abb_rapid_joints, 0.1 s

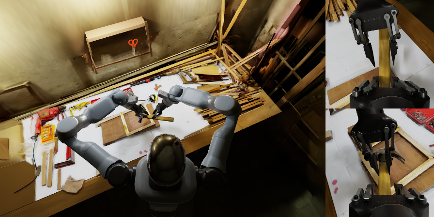R joints -132 -72 83 82 90 -27 -40, 460 101 137, -17 53 -83, 97 -7 -24, 44. L joints 141 33 -97 -93 -47 14 59, 460 138 130, -4 -57 -82, -100 8 0, 25. Camera -126 6 1345, 48 2 -88, 4 -100 0
T_ROB_R: MoveAbsJ [-132.0,-72.5,83.5,81.9,89.6,-27.1,-39.5], vmax, fine, tool0;
T_ROB_R: g_MoveTo 43.6;
T_ROB_L: MoveAbsJ [140.7,33.3,-97.0,-92.8,-46.9,14.1,58.6], vmax, fine, tool0;
T_ROB_L: g_MoveTo 25.4;

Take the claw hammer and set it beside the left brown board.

T_ROB_R: MoveAbsJ [-132.1,-72.4,83.2,82.2,89.7,-27.4,-38.9], vmax, fine, tool0;
T_ROB_R: g_MoveTo 50.0;
T_ROB_L: MoveAbsJ [140.6,33.2,-97.2,-92.9,-47.1,13.9,58.7], vmax, fine, tool0;
T_ROB_L: g_MoveTo 0.0;
